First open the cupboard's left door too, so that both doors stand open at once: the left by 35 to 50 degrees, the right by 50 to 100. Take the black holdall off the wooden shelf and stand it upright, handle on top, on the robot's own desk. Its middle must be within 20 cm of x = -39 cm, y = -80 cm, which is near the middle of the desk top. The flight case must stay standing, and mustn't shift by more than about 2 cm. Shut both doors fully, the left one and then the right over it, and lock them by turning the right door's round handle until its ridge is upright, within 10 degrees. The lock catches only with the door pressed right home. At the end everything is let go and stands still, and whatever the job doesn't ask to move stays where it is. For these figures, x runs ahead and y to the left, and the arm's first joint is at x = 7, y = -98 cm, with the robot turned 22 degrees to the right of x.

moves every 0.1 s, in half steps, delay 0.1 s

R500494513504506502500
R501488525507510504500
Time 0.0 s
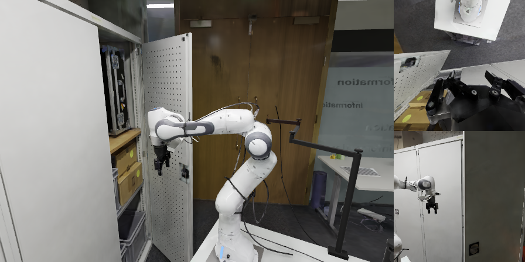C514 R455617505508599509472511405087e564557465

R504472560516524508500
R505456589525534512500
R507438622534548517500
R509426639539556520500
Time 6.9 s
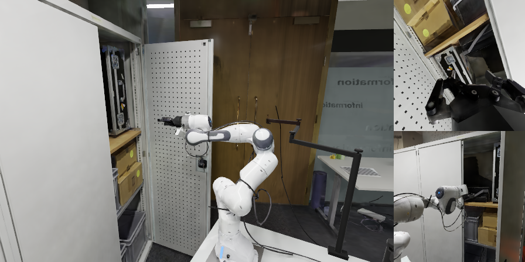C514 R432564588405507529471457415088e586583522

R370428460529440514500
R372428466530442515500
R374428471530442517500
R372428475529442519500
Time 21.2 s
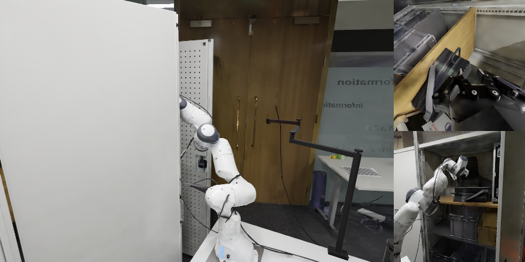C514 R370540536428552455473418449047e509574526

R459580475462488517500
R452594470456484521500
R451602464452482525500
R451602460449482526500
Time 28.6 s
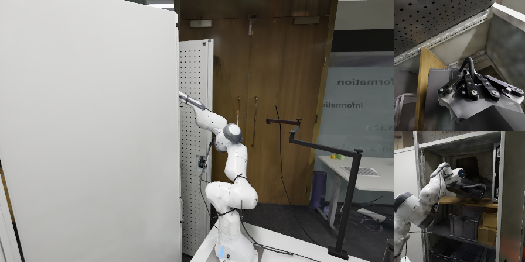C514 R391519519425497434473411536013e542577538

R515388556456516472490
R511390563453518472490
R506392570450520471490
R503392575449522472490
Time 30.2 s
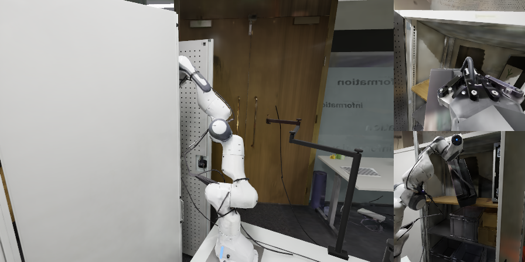C514 R404473552405496470471481594014e527562516

R591460547477512488490
R581462540480512490490
R561466526483510494490
R544472515485508495490
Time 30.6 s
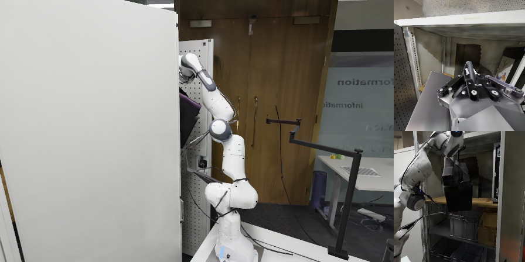C514 R415470559404499473474491596014e528562517

R530478508488506496490
R521482506493506496490
R517482506495506497490
R517480506496506500490
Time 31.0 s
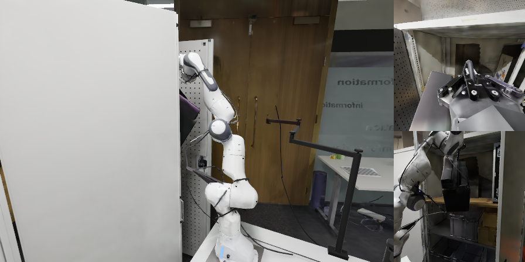C514 R417470559403501474474494596014e528562517

R516478504495504502490
R516478504495504502490
R514480503495504502490
R511486501
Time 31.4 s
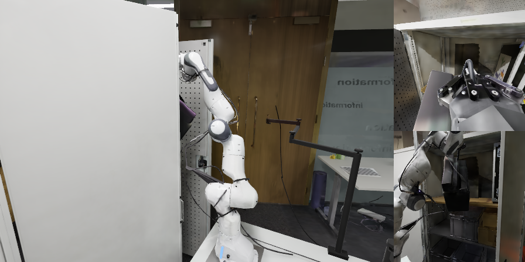C514 R418469560403500475475495597014e528562517

R504492500
hold
hold
R497502501
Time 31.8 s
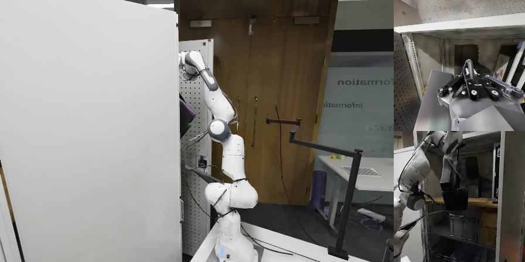C514 R419467560403500476476497597013e527562516

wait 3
R506508505501500498490
R511514510
R524530519502500492490
R537546525501500489490
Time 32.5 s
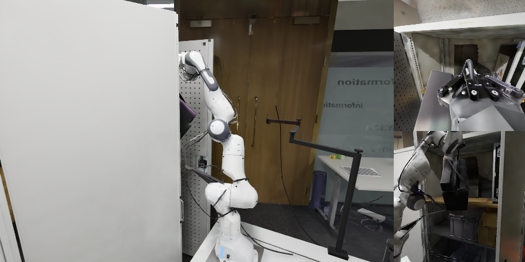C514 R419468560403500477477497597013e528562516

R553564533502500483490
R564578538503500481490
R577594543506502479490
R589604546505502476490
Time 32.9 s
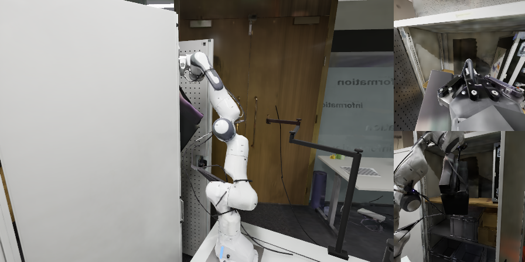C514 R428475566403508478478499597013e536561516

R608614547507502472490
R622618547505502471490
R639614540504500473490
R651606533503500475490
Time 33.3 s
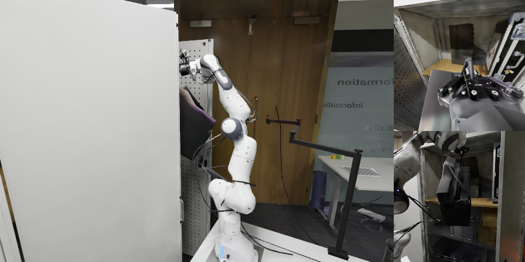C514 R448493576405526483482500598013e551560512

R665596524504500478490
R674588515504500479490
R683578504505500480490
R691570497504500482490
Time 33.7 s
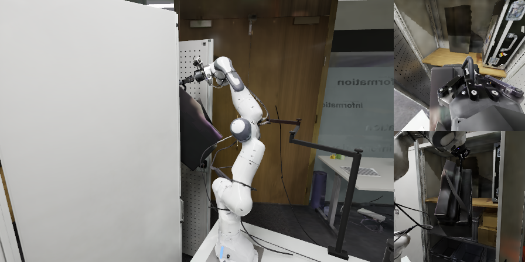C514 R470505581408537486486501599014e563561509

R694566487504502484490
R695564480504506484490
R693568471504510484490
R688570464504512484490
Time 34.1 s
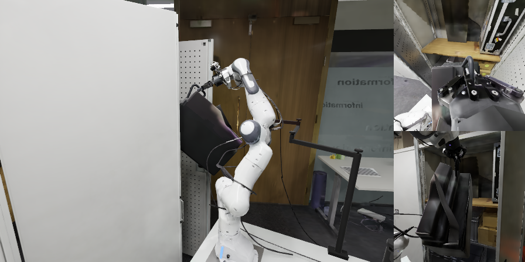C514 R501515583412548492491502600013e574564503

R680574453501518485490
R674580446501522485490
R668586436501526485490
R663594427499530484490
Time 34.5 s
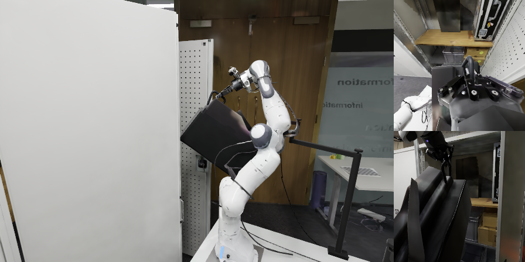C514 R532525580417556504506502600013e585568491

R655598416499534484490e542534329
R649602406499538484490e527538319
R639604395497540483490
R630602390497542483490
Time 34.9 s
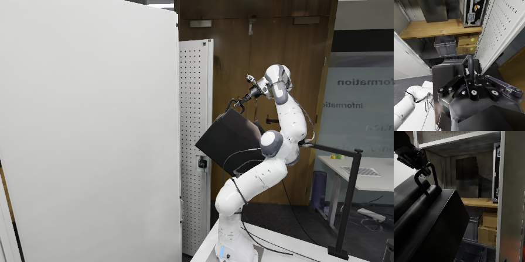C514 R561538570425563520528503596013e592572470

R619598382498544486490
R611596379497544487490
R601590372498546490490
R593584367498548490490
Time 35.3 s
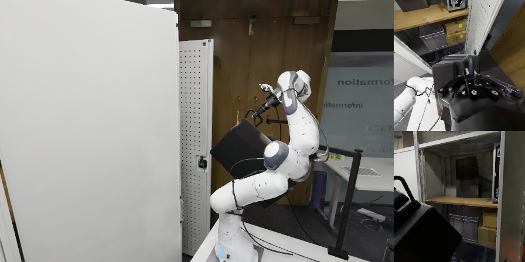C514 R585552554438570535551502586013e590578447

R579572358499548493490e425564349
R568562353499548493490e413562361
R560552347498548495490
R555546344496548494490
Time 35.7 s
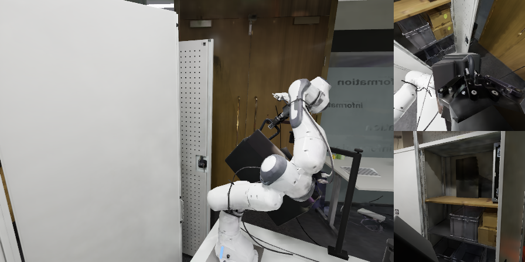C514 R605563530454574550574501567013e580587425

R547538342496548494490
R543530341496548496490
R532520342497552496490
R524512344499554497490
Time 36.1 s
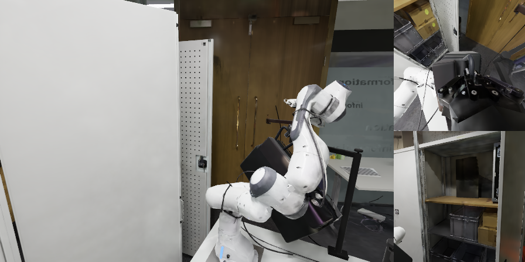C514 R616567508468575558588500547013e568594414

R512506354499554497490e382530450
R505502364499554497490e383522462
R496502386498550499490
R493500405498546499490
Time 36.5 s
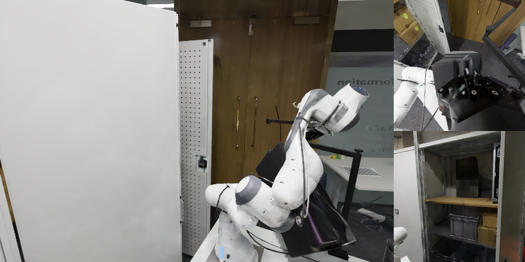C514 R623569484487574566598500519013e554599407

R487498431499540497490
R485498450501536498490
R483496471502528496490
R482496487502522496490
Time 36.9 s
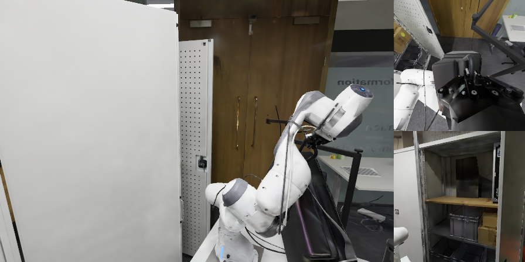C514 R624569469501575567600502496013e543601404

R481496502503514495490
R482496513501508494490
R482496518501504494490
R483494521
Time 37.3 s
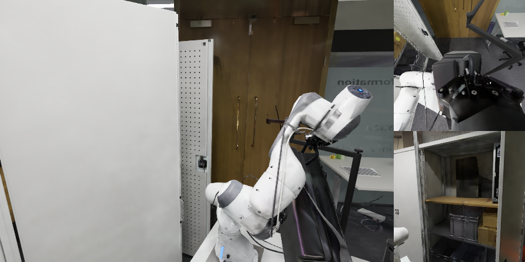C514 R624569467505574567599502490013e539602404

R482494518
R482494518
R482496513
R487498509
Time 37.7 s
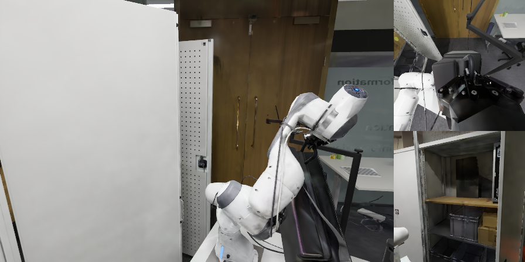C514 R623569468506574567599501490013e539602404

R492500503
hold
hold
hold
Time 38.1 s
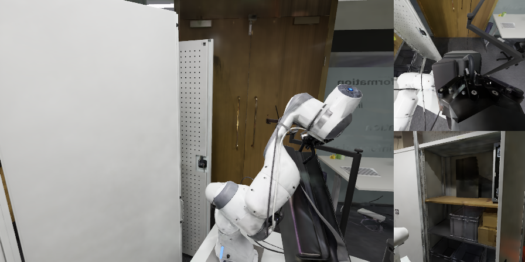C514 R622569469508575566599499488013e537603403

R501496503
R501498503
hold
hold
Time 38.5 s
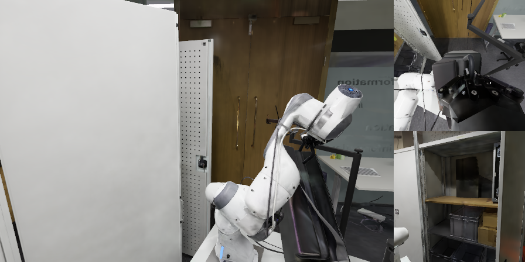C514 R621569469508574567599499489013e537603403

hold
R504500500
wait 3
R502496501
hold
hold
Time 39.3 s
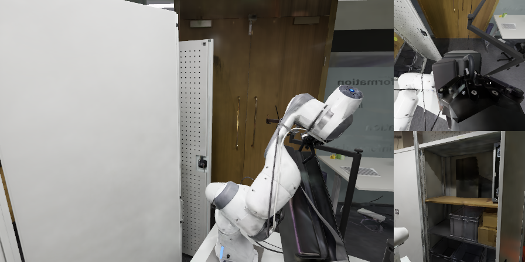C514 R622569469507574567599500489013e537603403

R501496498
R501498498
R501498498
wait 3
R495502488497504501490
R489504477496510500490
R478510449493524501490
R467516423489536504490
R449526387487554505490
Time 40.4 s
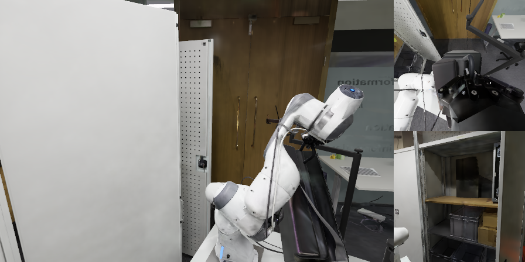C514 R622568467510574567599500486013e534603404

R434534363483566507490e344514527
R422544346480576508490e326516541
R416550340479582510490
R416554340480584513490
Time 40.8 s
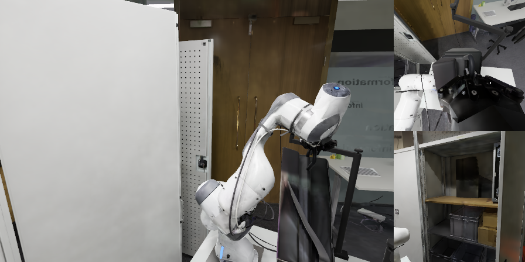C514 R614570444529578556588501452013e514603408

R416554345482584513490e348506581
R429554360485578513490e370498583
R440554372487572513490
R471554401489562513490
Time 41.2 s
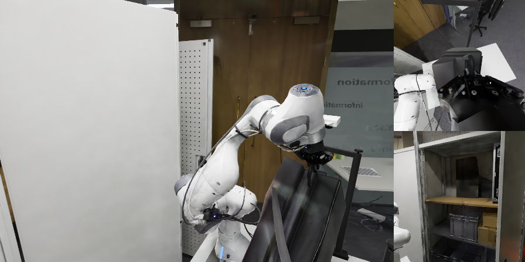C514 R603574423542582538567501426013e497603417

R500552424492552512490e440476566
R537552462494538508490e463468553
R560552487495528506490
R573554510495520506490
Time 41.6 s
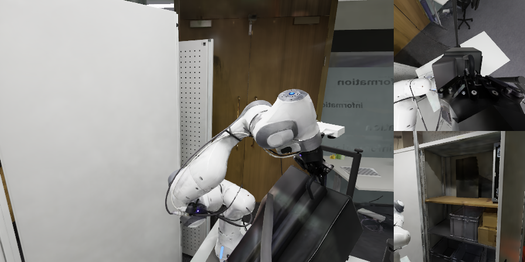C514 R602579413547584527549501413013e488602424

R580554524496514504490e495458533
R583556530496510503490e500456531
R584556533496508503490
R583556535498508504490
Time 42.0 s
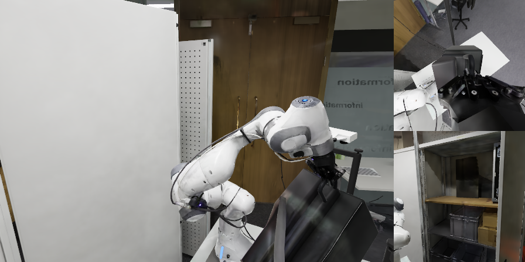C514 R618586417548584525545501411013e490596426

R585556535499506502490e514448531
R590556538e521444530
R594556540502504501490
R594564535
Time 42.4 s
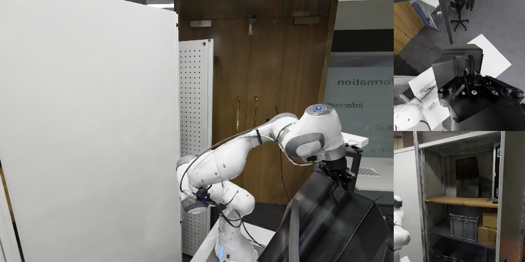C514 R633591424549584525544501410013e495588428

R596572536501504503490e542442523
R595584538503502504490e546444520
R591592536
R584602533504500506490
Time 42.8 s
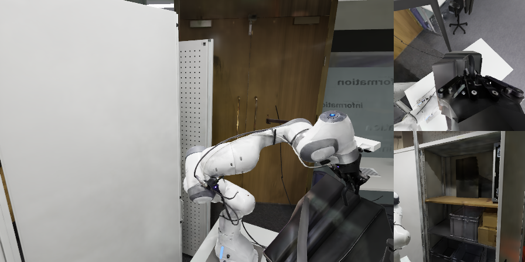C514 R650597430551582525542502409013e503580430

R576608531504498506490
R568614529504498506490e556460514
R562618528504496506490e556460519
R555620525503496508490
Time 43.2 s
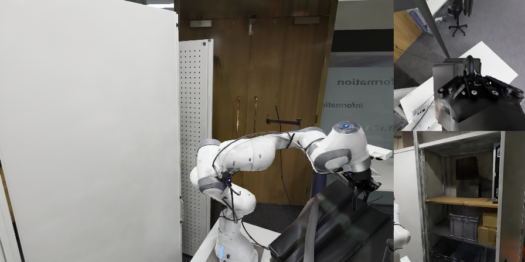C514 R665606435552581527541504409013e514573431

R550620520501496507490
R545614518501496507490
R539608517500494504490e555480507
R530600515501494503490e546484507
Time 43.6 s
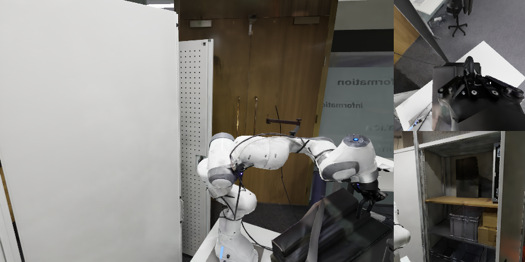C514 R676619438551581527540505408013e524568434

R522596513501492503490
R514592512501492503490
R510588512501492503490
R505580509501492503490
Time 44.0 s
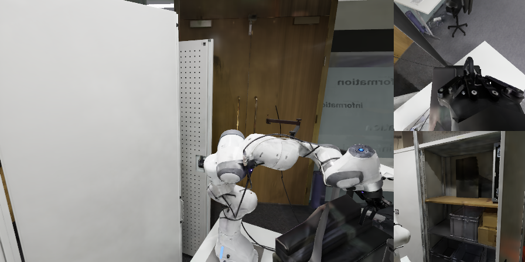C514 R683626440552581527539506408013e531565435

R500574509501492503490
R494564508501492503490
R488556507501492503490
R481546506501492503490
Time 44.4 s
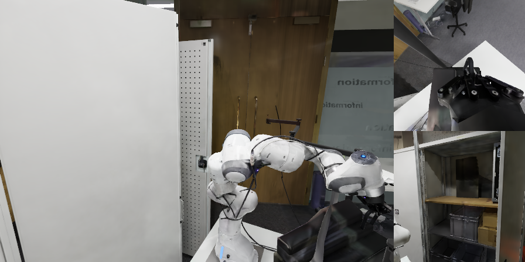C514 R687632441552581527539506408013e536565436

R478540505501490503490
R476538504503490504490
R476536504504490502490
R476536504504492502490e489508490
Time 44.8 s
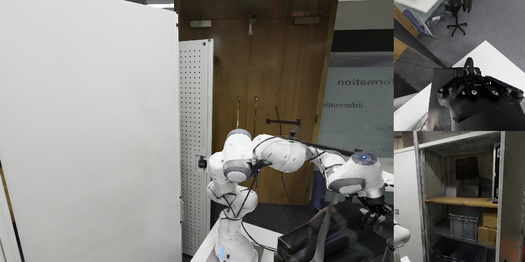C514 R687633441551582527539506408013e537564436

R478530505502492501490e489506490
R482520505502494501490
R487508503
R494500499
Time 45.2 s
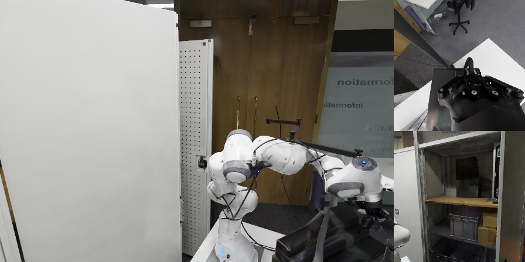C514 R684638442549582529542507410013e537565435

R495496497
R496496498
R497496501
R499498502
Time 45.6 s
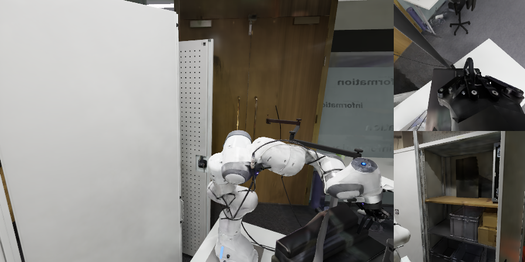C514 R684638441550582530542507410013e536565434

R501498503
hold
hold
hold
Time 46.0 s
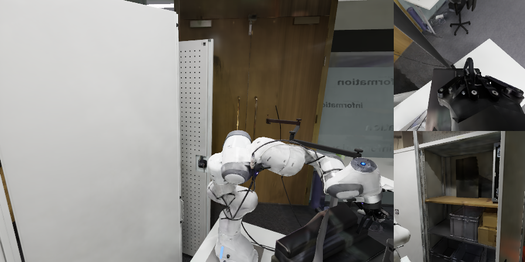C514 R684638441550582530543507410013e535566434

hold
R501498498500502500524
R501498498500502500524
R503498499500502500524
R498504499499502502515
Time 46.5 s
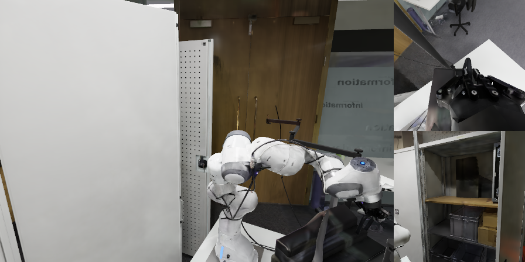C514 R684637442550581530543506410027e535565434

R496508498500502504506
R496510498
R496510498
R496510498
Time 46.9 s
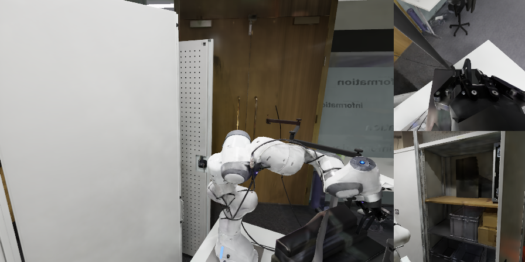C514 R684636441551581529542507410037e535565435

R496510498
R496508498
R497508501
R499504502
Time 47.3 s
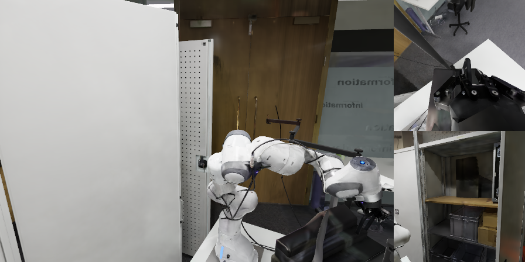C514 R684637441550582529542507409037e535565435

R495492497
R489482495
R477456488501498498505
R464432482501496498505
